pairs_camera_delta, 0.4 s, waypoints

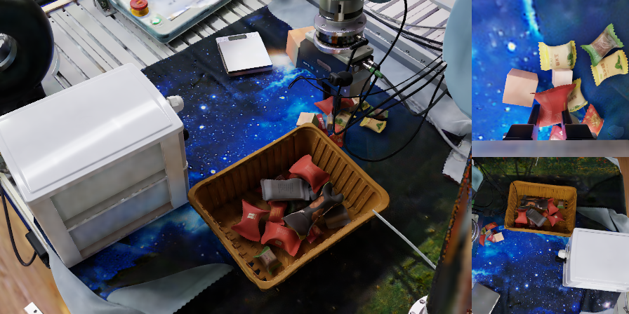R 193 -111 971, 8 71 70, 51 58 -63, 24. Camera 724, 1 -61 -79

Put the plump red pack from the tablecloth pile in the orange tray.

position x=-9 y=-47 z=-77 rotation rx=+0.0 ry=+0.4 rz=+0.3 grip=-5
